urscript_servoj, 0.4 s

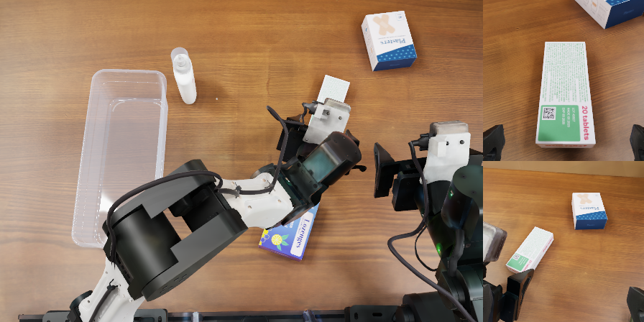R joints 8 31 27 -25 2 0, 252 -227 203, 87 6 -49, 7 -100 0, 96. L joints -57 120 61 20 -29 -22, 345 -123 56, 78 -30 -55, -35 -94 0, 85. Camera 6 38 904, 31 -2 -95, -2 -100 1
servoj([0.1354, 0.5351, 0.4682, -0.4448, 0.0386, 0.0047]) # right
rq_move(0) # right
servoj([-1.0033, 2.0873, 1.0616, 0.3498, -0.5141, -0.3761]) # left
rq_move(27) # left

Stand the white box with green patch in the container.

servoj([-0.9845, 2.1923, 1.1030, 0.4203, -0.4990, -0.3626]) # left
rq_move(28) # left
